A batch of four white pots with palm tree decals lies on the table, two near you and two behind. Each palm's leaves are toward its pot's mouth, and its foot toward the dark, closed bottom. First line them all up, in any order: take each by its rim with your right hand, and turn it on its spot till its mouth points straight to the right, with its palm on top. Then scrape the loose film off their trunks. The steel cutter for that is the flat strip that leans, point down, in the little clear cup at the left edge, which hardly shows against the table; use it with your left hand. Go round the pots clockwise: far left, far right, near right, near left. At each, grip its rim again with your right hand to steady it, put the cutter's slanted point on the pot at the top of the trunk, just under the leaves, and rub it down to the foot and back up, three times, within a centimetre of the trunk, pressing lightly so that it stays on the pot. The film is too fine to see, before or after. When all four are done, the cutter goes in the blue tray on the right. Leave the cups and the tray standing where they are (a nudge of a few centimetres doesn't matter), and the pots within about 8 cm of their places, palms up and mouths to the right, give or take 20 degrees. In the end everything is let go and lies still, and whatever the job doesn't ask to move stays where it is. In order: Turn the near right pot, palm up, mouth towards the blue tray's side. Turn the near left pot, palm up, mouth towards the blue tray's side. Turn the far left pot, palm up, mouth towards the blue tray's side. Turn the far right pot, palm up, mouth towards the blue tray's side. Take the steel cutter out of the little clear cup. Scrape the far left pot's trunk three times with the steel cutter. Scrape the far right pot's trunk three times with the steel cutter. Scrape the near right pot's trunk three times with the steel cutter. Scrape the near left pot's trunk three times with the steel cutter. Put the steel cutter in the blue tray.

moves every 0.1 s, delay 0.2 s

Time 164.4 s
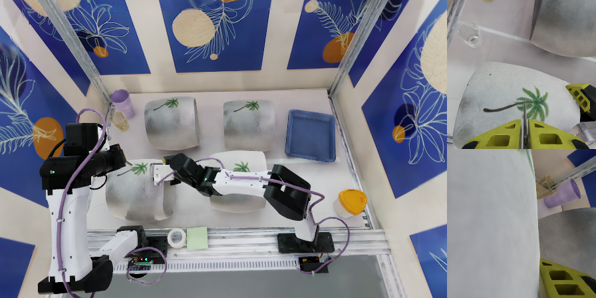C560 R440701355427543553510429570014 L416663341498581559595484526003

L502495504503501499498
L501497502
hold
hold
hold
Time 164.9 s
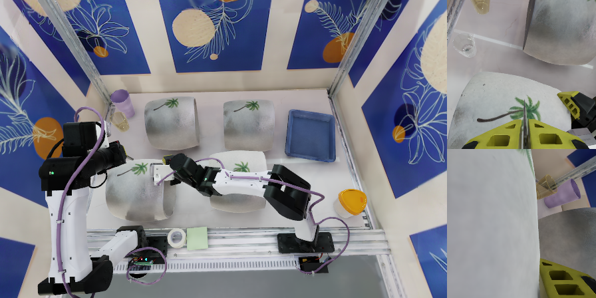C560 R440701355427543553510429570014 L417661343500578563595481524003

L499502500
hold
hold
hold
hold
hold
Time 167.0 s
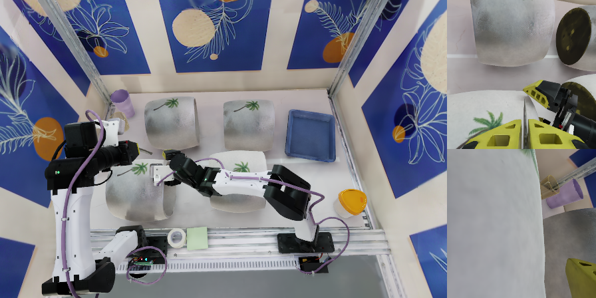C560 R439701354427543552509430571063 L431661348534568565594468485003

R526486476496500499500 L523496505509518493498
R526491474493499498500 L522498505508517493498
R530499469491498496500 L522499505507517493498
R523505476492498496500 L518499503505513495498
R526509477487499496500 L519500504506515494498
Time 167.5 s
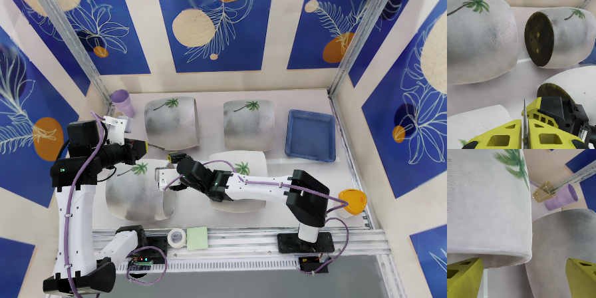C560 R449692344425544549508432573063 L438659350551558563586464463003

R530514477482499496500 L523501504506518493498
R530517478482499495500 L522503504505517494498
R533510477481497497500 L523502504506518493498
R536506478480495498500 L524500503507519493498
R534508480481495498500 L523500501506518493498
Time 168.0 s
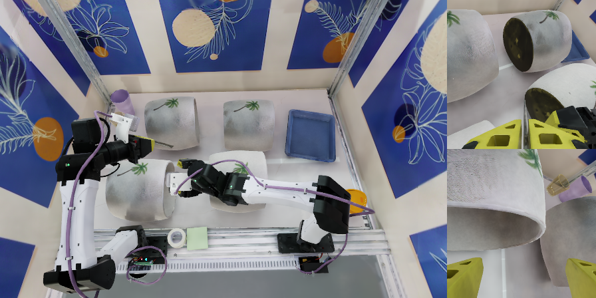C560 R458689336424551541507443582063 L443659353564551558577463448003

R537504488482495499500 L524501501506519493498
R538502493482494499500 L524501500506519492498
R540503495482493499500 L524502500506519492498
R540500498480492500500 L525502499506520492498
R540500499478491501500 L526502499507521492498
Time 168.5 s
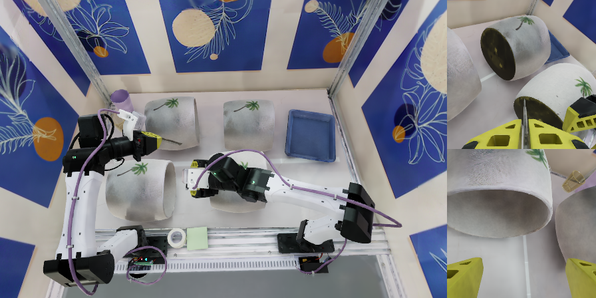C560 R472683334421554528505459591063 L449659355576542549564464432003

R534504499479491500500 L524502498506519492498
R531501501478490502500 L525502497506520491498
R529495503478487504500 L526502496507521491498
R523490503482488504500 L523502496505519492498
R516485508481487506500 L521503496505518492498
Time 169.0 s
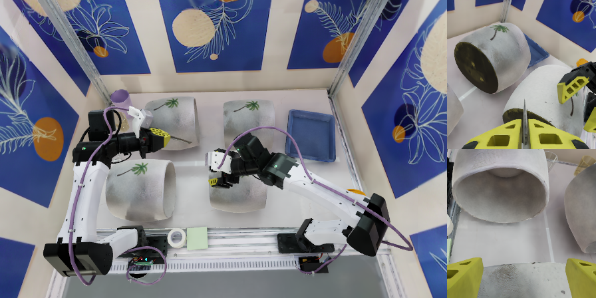C560 R488681339418556513503482598063 L456659357588532536546467417003

R511489512479486507500 L520503495504517492498
R508496510480487505500 L517502494503515493498
R504494515479488507500 L513502493501511495498
R498488515477486508500 L509502493500507496498
R495489512481487508500 L507501492499506497498
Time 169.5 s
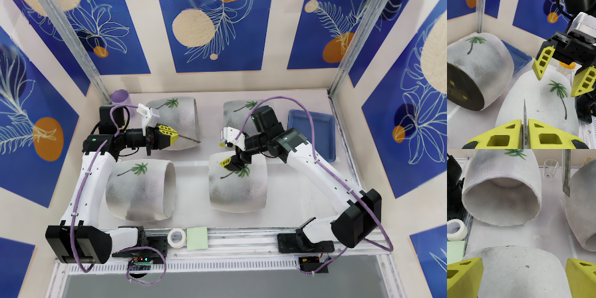C560 R494674349414551498498500600063 L461659358594525524531471410003

R492491511480488508500 L507502492498505497498
R489494503480488507500 L506503492497505497498
R486491506481488507500 L505504493496503498498
R490495505483491506500 L503504496497502499498
R492501501484493504500 L501503498
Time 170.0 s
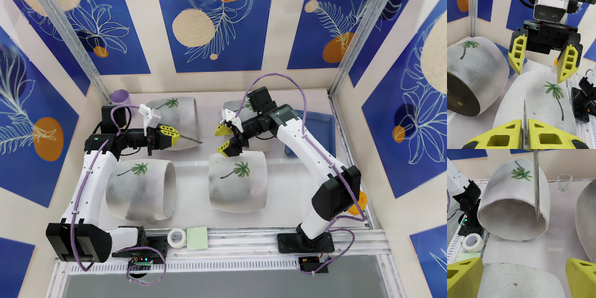C560 R488667357411540479484516598063 L463659356595522520526471408003

R492503497486494503500
R490504498488495503500 L500502500
R490505499488495502500 L500502500
R489506499488496502500 L500502500
R488506499488495502500
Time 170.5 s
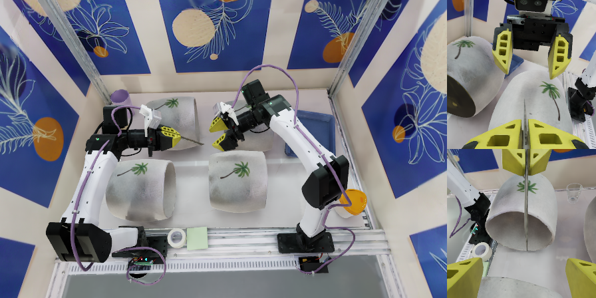C560 R485665358411536474480521596063 L463659356596522519525471408003

R488506498488496502500
R489506499490496502500
R492506499490497501500
R493506500492497502500
R495506501493497502500
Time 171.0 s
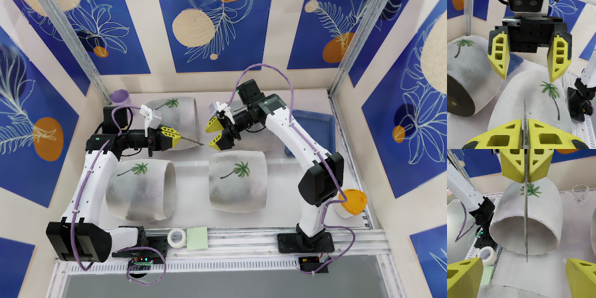C560 R483665358411535470478525594063 L463659356596522519525470408003

R495507501493497502500
R495507501493497501500
R495507501493497501500
R496507500494498501500
R499504498496498500500
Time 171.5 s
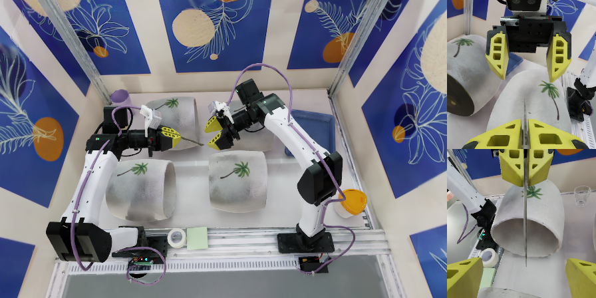C560 R481666359411533468477528593063 L463659356596522519525470408003

R500500497
R501501498
R501501499
hold
hold
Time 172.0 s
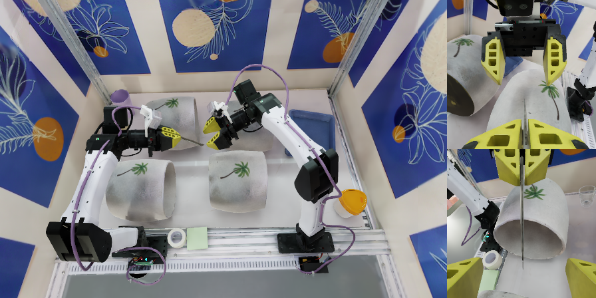C560 R481667358411531466476531592063 L463659356596522519525470408003

hold
hold
hold
hold
R492504497500501500495
